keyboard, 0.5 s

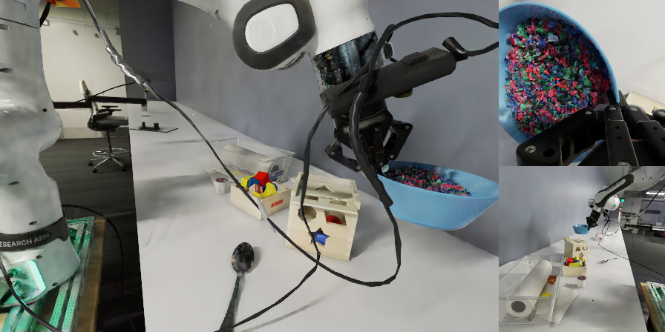R 216 140 374, 42 91 -1, -91 42 5, 3. Camera 360, 2 32 95, 100 -5 0

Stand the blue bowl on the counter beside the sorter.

> d16 f48 s21 e5 x3
